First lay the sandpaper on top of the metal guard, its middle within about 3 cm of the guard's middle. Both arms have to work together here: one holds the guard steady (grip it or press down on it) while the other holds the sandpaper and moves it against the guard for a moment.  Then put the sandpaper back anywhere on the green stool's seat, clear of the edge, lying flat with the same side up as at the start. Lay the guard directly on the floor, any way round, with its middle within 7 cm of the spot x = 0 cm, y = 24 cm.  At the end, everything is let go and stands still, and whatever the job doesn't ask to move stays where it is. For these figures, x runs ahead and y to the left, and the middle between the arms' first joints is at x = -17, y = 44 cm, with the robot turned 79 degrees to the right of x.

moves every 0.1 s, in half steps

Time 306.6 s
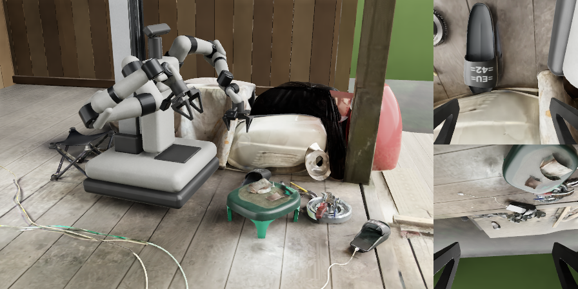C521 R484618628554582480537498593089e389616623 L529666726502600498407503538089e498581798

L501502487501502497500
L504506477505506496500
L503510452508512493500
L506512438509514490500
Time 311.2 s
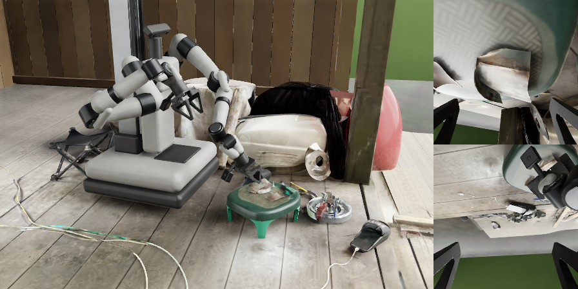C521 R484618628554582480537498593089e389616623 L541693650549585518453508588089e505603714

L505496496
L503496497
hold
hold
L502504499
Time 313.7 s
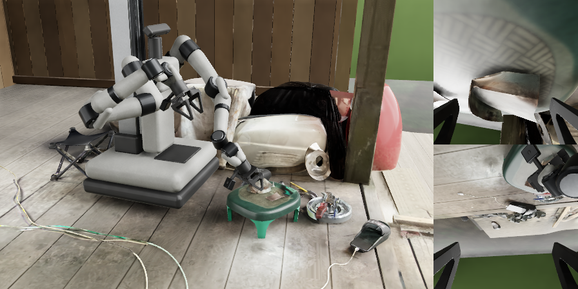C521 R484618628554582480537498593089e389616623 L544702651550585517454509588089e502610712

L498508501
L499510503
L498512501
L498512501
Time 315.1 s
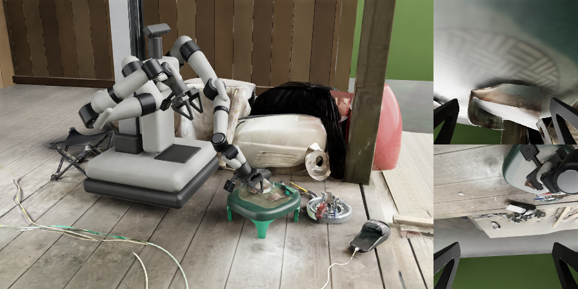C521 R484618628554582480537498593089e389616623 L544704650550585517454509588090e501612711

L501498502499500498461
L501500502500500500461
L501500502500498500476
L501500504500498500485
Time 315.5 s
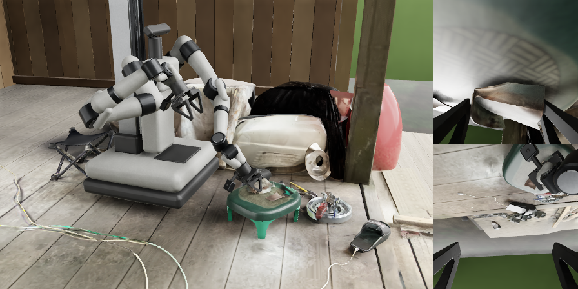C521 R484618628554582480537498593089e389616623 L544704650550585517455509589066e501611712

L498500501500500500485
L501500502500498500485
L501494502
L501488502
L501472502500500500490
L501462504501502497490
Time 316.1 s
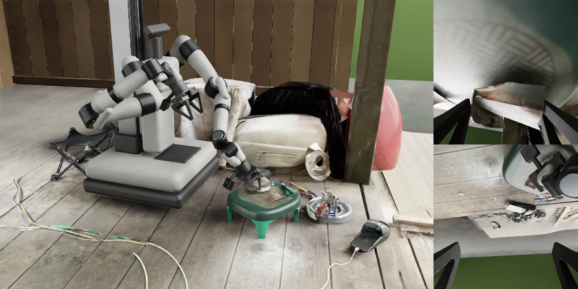C521 R484618628554582480537498593089e389616623 L543701650550585516455509589066e503609713

L501458508499510496490
L496460517499516498490
L494470528497522499490
L495474532497528497490
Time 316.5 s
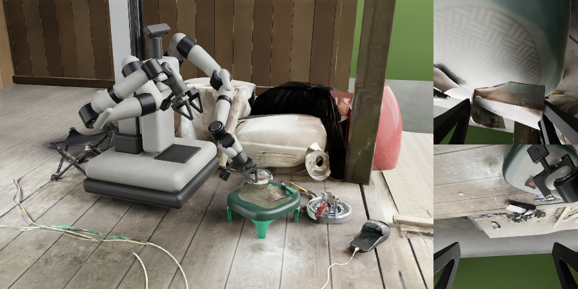C521 R484618628554582480537498593089e389616623 L540694652551585508467511594066e508601720

L489482538497534497490
L486484537495536498490
L486482535495538498490
L488480535495538498490
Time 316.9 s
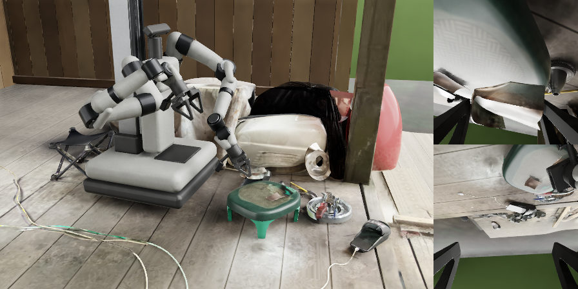C521 R484618628554582480537498593089e389616623 L536691659551585491492515599066e513594732

L487480533495538498490
L485482534497538497490
L483482534497538497490
L481480533495538498490
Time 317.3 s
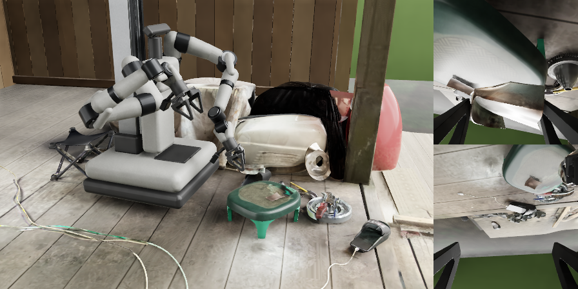C521 R484618628554582480537498593089e389616623 L531688666547584474519519596066e515585742

L480480531496538500490
L482480532496536500490
L482480531495538498490
L478482532495538498490
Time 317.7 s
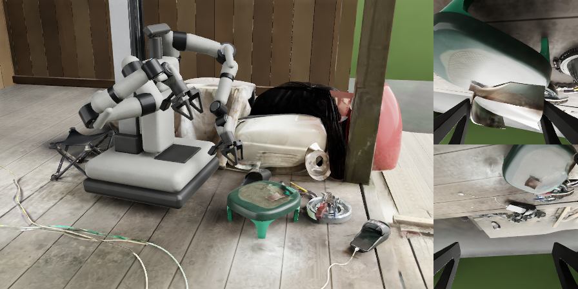C521 R484618628554582480537498593089e389616623 L526685672538583459544522587066e514577750

L478482532495538498490e492474546
L477482530496538500490e491478549
L478484536496536500490
L477482535496538500490
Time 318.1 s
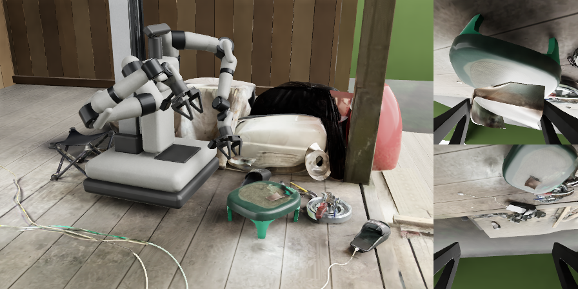C521 R484618628554582480537498593089e389616623 L521681679526581447566525571066e512572758

L474484533496538500490
L478482532495538498490e489488545
L474484533496538500490e490494551
L477484535494536502490
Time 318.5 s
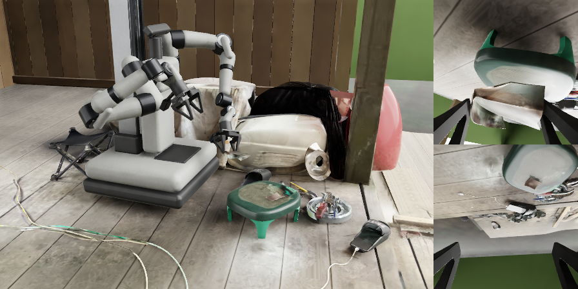C521 R484618628554582480537498593089e389616623 L517678685511579439583527550066e509569765

L484492519496522501490
L489494521499518498490
L484492521497524499490e492504535
L485492523497524499490e492510541
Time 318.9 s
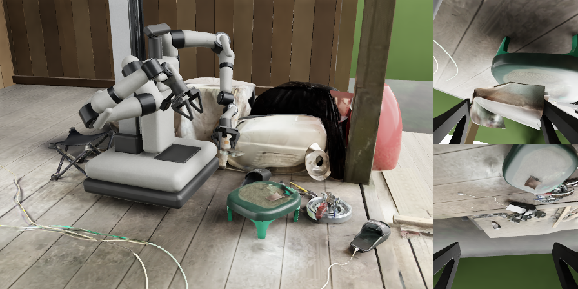C521 R484618628554582480537498593089e389616623 L514676689502577436590527535066e508568769

L493496516498510501490
L485498512501510502490
L482496509499514503490
L485496510498514501490e496512527
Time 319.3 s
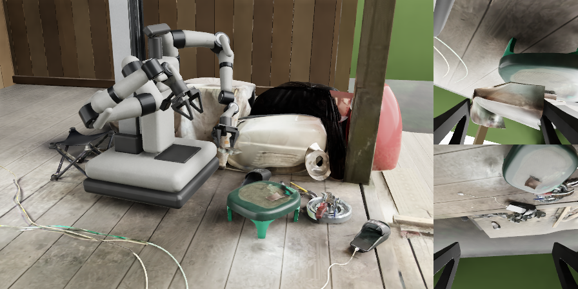C521 R484618628554582480537498593089e389616623 L512675691496576436592528527066e507569772

L490498512500514500490e495516532
L492500512501508502490
L490500512501510502490
L488496509498512501490
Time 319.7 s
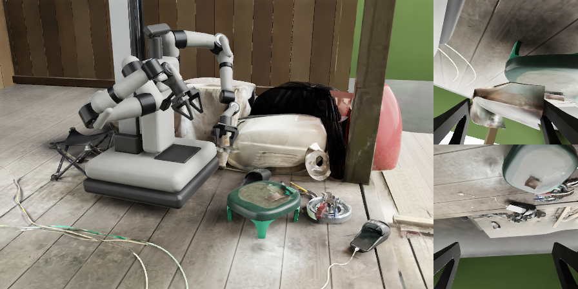C521 R484618628554582480537498593089e389616623 L510674693491576436594529521066e506570776

L492498507500508500490e496510519
L498500505e498510516
hold
L496502501
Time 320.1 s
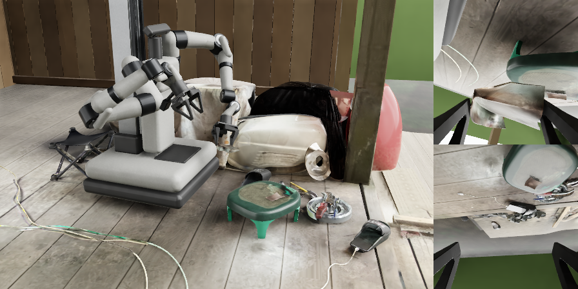C521 R484618628554582480537498593089e389616623 L511673694490576436594528519066e506571778

L496502500
L496502500
L496502501
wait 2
R501500497e500500500
R504498494502502499500e502502499
R508496486505504496500e504504499
R510492477508506493500e504506499
R515490471512510491500e506508498
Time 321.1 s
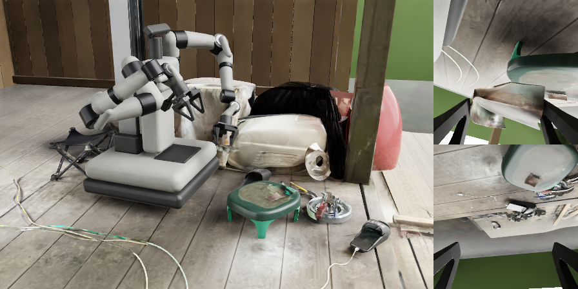C521 R485618625555581482540494592089e390617623 L510674694490576436594528519066e506571778

R519488465513512491500e507510497
R521488460517512489500e511510496
R523486453518514487500e511512496
R524488446520516486500e513514495
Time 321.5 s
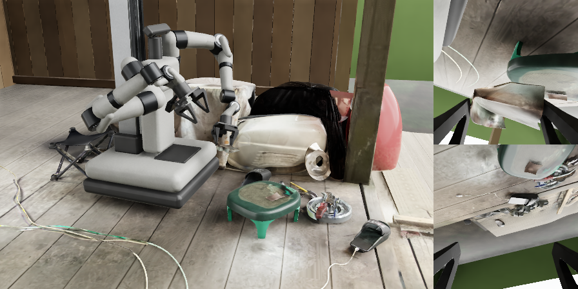C521 R489617617559579487546480586089e392619622 L510674694490576436594528519066e506571778

R527490442522516485500e517516494
R532492438524516484500e519518493
R533496436525516482500e523518493
R536500433527518481500e523518493
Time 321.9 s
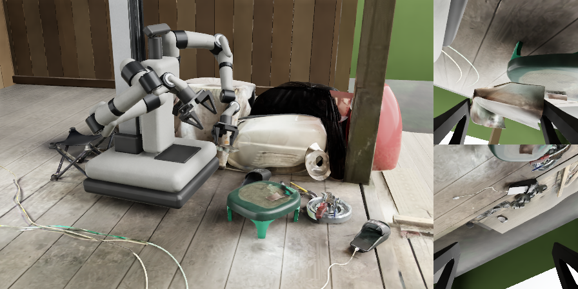C521 R496617605566575494552460575089e396622621 L510674694490576436594528519066e506571778

R539506434528518483500e528520494
R544512436528516485500e533518492
R549518438528514485500e537518490
R552526441528514485500e539518491
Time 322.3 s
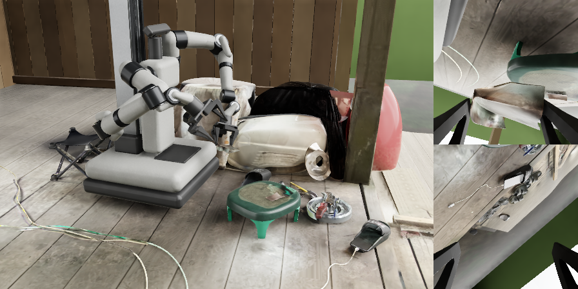C521 R505622592572569501555441559089e403626619 L510674694490576436594528519066e506571778

R558532450527514486500e542518492
R563540459527512487500e547516493
R572546470526508490500e553512493
R579552482523506493500e555510494
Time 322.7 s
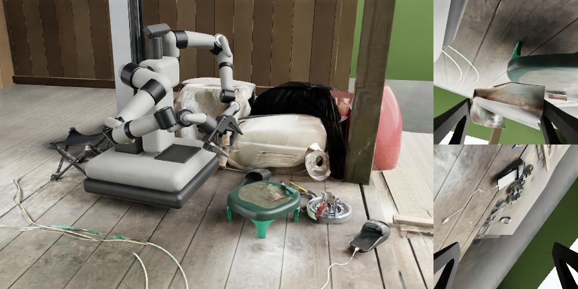C521 R519634585577564509555428542089e412629617 L510674694490576436594528519066e506571778

R585554497521504494500e558506495
R588556511519502495500e561504496
R589560526515498499500e561500498
R592560544511494500500e564494499
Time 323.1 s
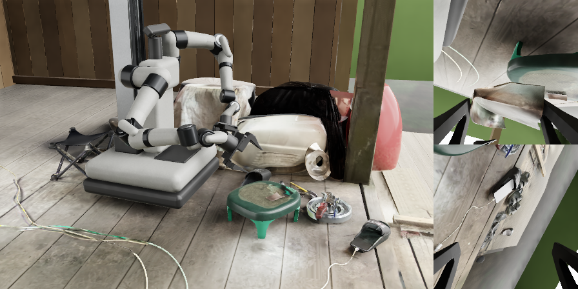C521 R536649589576562518555423532089e424629617 L510674694490576436594528519066e506571778

R591556557506492500500e566490500
R588554567503490501500e565488503
R581556578500486504500e568482504
R576552586495482504500e569478506
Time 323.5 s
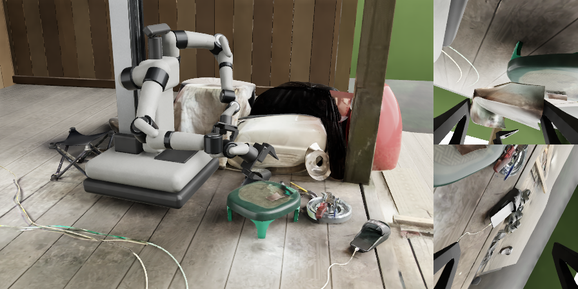C521 R552664605571565526555425536089e437626617 L510674694490576436594528519066e506571778

R567546590491480504500e566474509
R558544589484478504500e564470510
R547544589480474503500e561468513
R537540584477472502500e557466515
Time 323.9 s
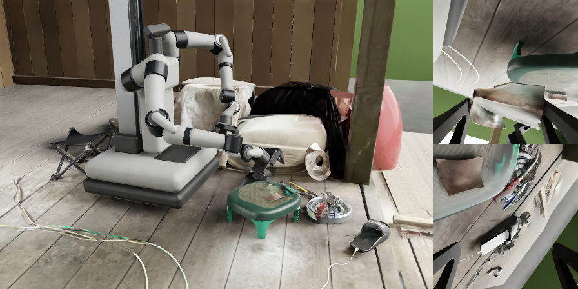C521 R562676624563572530551433554089e450621620 L510674694490576436594528519066e506571778

R527536575475472501500e553462516
R519532566473470502500e551460517
R513530555470470501500e548460520
R508526542470470499500e544460520
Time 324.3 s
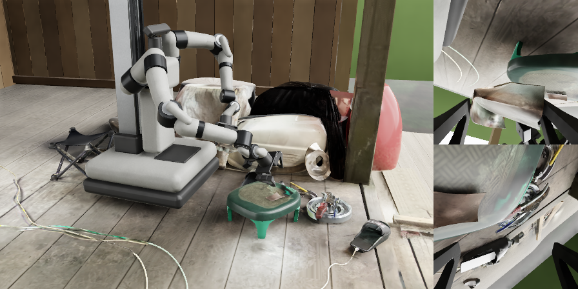C521 R563686638554579528538447576089e459613623 L510674694490576436594528519066e506571778

R501522532468468500500e540460521
R498518516468468500500e536460521
R497512508468468500500e534460521
R496510500468468500500e529462521
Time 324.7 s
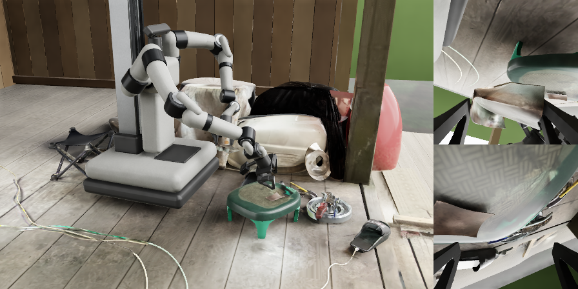C521 R560692642547586521519467593089e466606627 L510674694490576436594528519066e506571778

R496504491468470500500e525466520
R498500484470472499500e522466519
R497496480472474500500e520468518
R497494475475476501500e515472516
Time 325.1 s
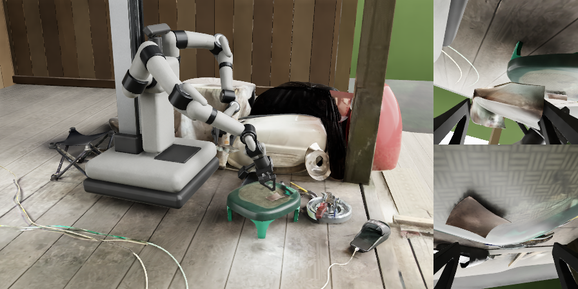C521 R558693638542590511500488599089e470600631 L510674694490576436594528519066e506571778

R500490477478478500500e514476514
R500490477480480499500e511478513
R500490478483484500500e509482512
R502490482485488499500e508486510
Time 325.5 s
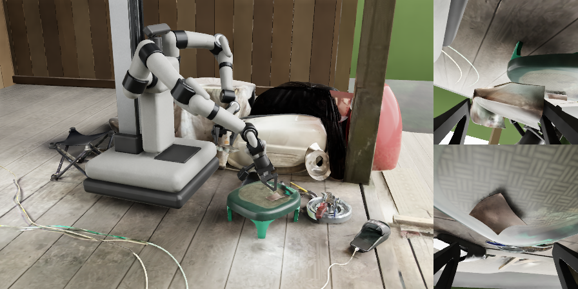C521 R557692633541591504488501599089e472596633 L510674694490576436594528519066e506571778

R502492489489490500500e505490507
R502494495494494500500e504494505
R503496497e503498503
hold
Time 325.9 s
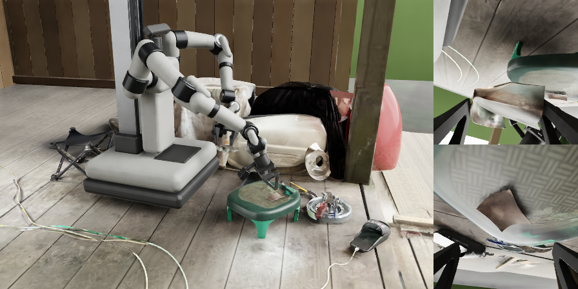C521 R558692632541591502485505599089e473595634 L510674694490576436594528519066e506571778

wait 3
R500504500
R503510501
R503512501
R503508503
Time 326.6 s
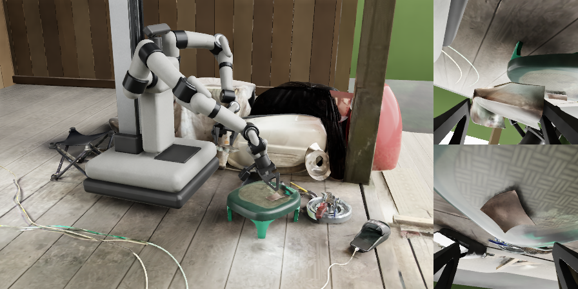C521 R558692631540591501484506599089e473595635 L510674694490576436594528519066e506571778

R504508505
R506508504
R506512504
R504508505
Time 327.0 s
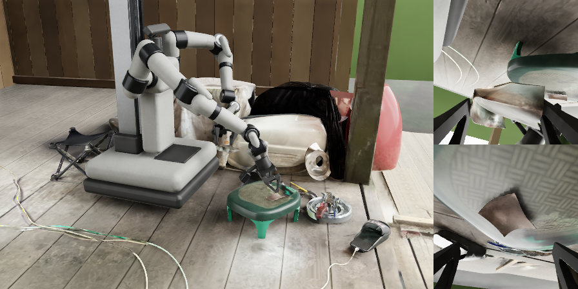C521 R559694631540591501484506599089e474597636 L510674694490576436594528519066e506571778

R503508503
R507508502
R505512502
R505508507
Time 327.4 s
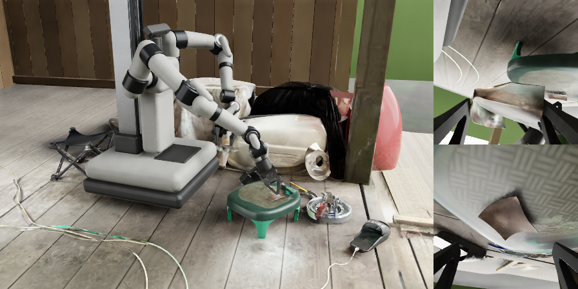C521 R559696631540591501484506599089e475598637 L510674694490576436594528519066e506571778

R505508507
R508508503e500516500
R505512502e500518500
R496512501
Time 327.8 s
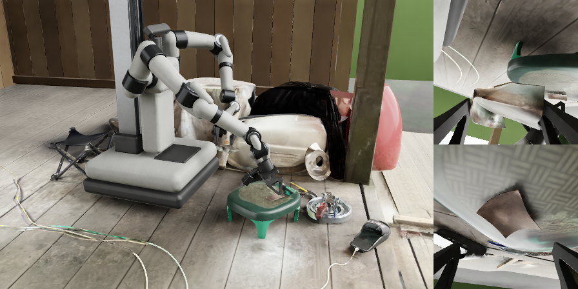C521 R561697631542591501484506599089e476601638 L510674694490576436594528519066e506571778

R496514506503502501495
R501512502501502502495
R503514501
R501508504
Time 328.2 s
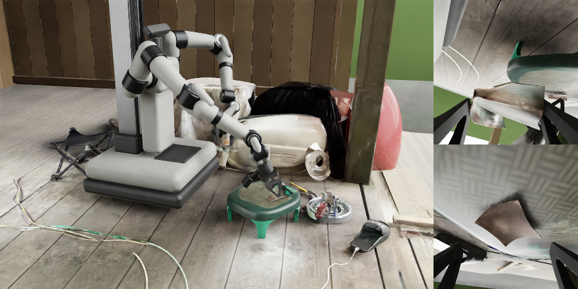C521 R561699631541591501485506599084e477602639 L510674694490576436594528519066e506571778

R500508506
R499510503
R499514503
R499514503
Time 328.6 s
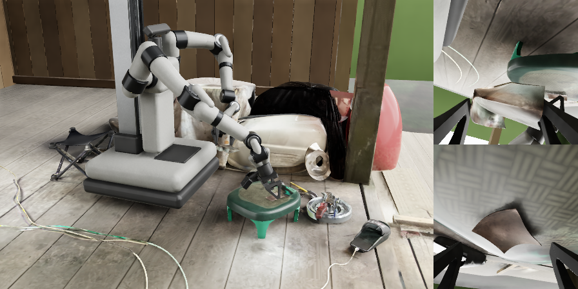C521 R560701631540592501485506599084e477604640 L510674694490576436594528519066e506571778

R501512504
R503512503
R501512504
R500510506
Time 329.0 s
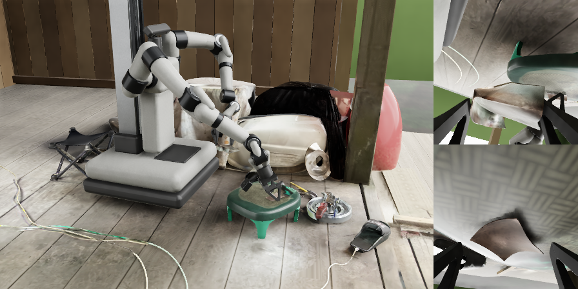C521 R560704631540592501485506599084e478605642 L510674694490576436594528519066e506571778

R502508506
R503508503
R501510504
R501510504
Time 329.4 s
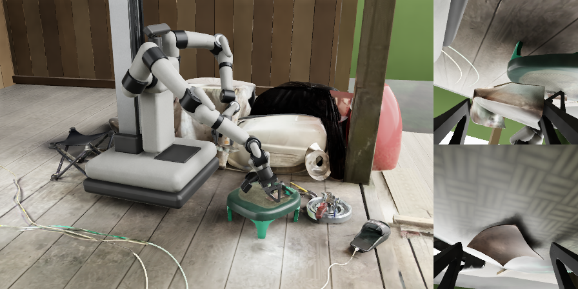C521 R561705631540592501485506599084e479606643 L510674694490576436594528519066e506571778

R501510504
R500500500
R500500500
hold
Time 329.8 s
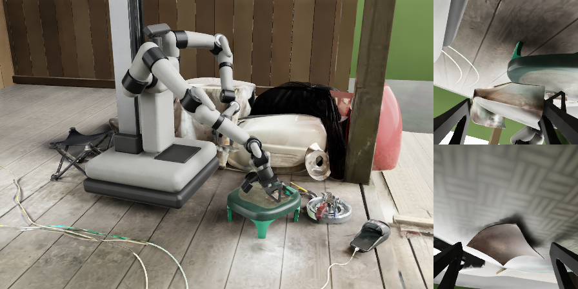C521 R561705631540591501485506599084e479606644 L510674694490576436594528519066e506571778

hold
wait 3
R500500500
R500500500500500500494
R500500500500500500494
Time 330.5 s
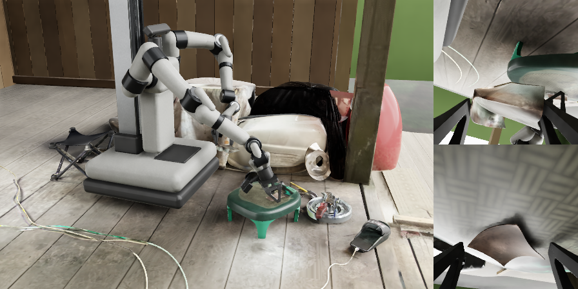C521 R561705631540591501485505599080e479607644 L510674694490576436594528519066e506571778

R500500500500500500489
R500498500500500500489
R500498500500500500489
R500498500500500500489
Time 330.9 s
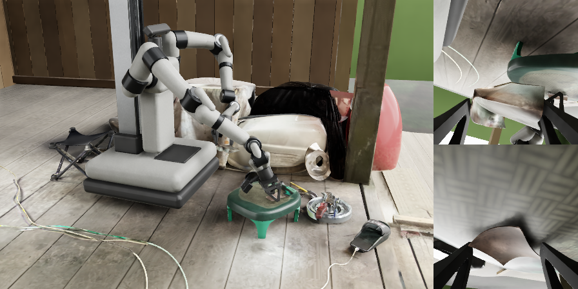C521 R561705631540591501485505599062e479607644 L510674694490576436594528519066e506571778

R500500500500500500489
R501500502500500500489
R501500502500500500489
R499500498500500500489
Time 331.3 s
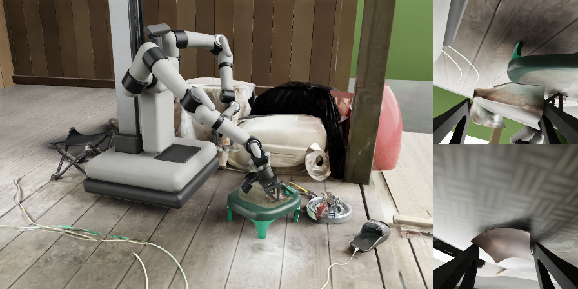C521 R561705631540591501485505599052e479607644 L510674694490576436594528519066e506571778

R499500498500500500494
R500500500500500500494
R501492502500500500494
R500486500500500500505
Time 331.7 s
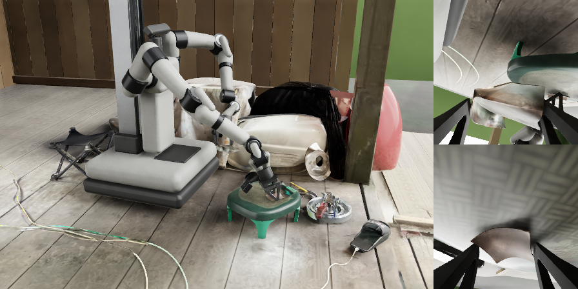C521 R561705632541591502485504599052e479606643 L510674694490576436594528519066e506571778

R498472501
R496458495
R485444501497494499500
R472436511499486498500
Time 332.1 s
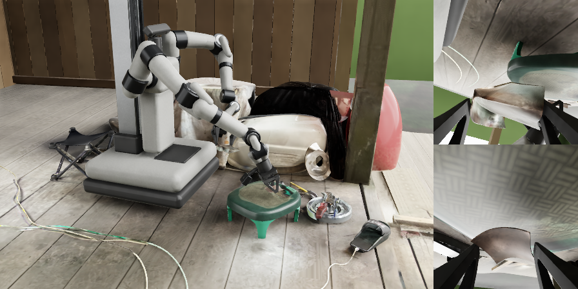C521 R559696636541591505480503598052e474599636 L510674694490576436594528519066e506571778

R455432522501480497500
R444430528500476496500
R436428535502472495500
R437428541504470494500
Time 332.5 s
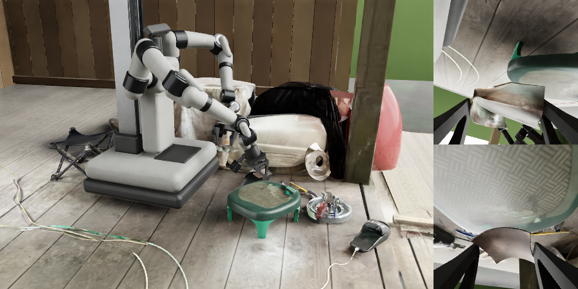C521 R547683645540590515461502592052e464586627 L510674694490576436594528519066e506571778

R436426544504468494500
R434428547503466492500
R435428549503466492500
R435428549504466494500
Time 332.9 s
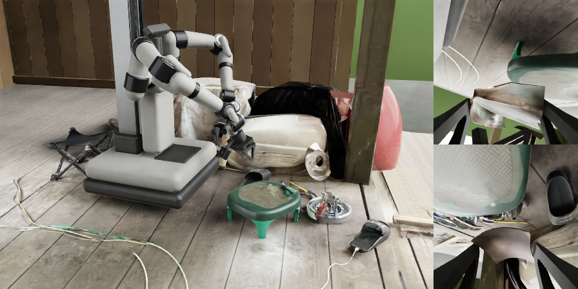C521 R533669657539588528440500580052e453574623 L510674694490576436594528519066e506571778

R446440549502470495500
R458454546502476495500
R466470539503480497500
R470482546501482497500
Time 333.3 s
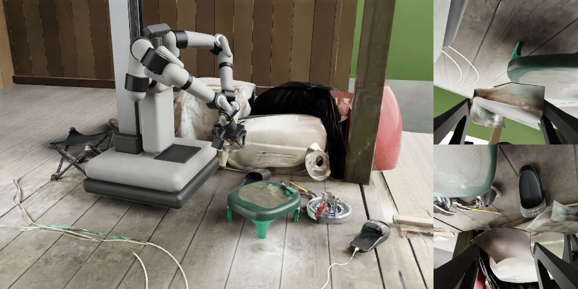C521 R524661666535586536428501569052e448567623 L510674694490576436594528519066e506571778

R475488557501480497500
R480492553503484497500
R489500549501486497500
R491508544499488498500
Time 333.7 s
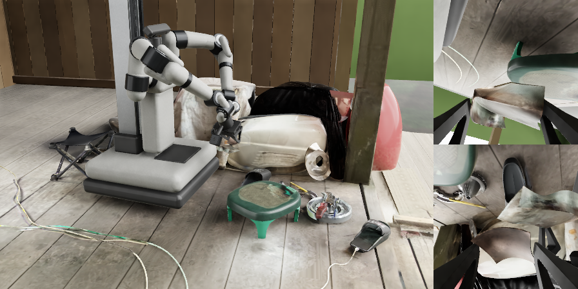C521 R521660676533585541421501561052e448566624 L510674694490576436594528519066e506571778

R494508545501490497500
R492508535501492497500e518494514
R495510526e517492515
R498508522500496500500
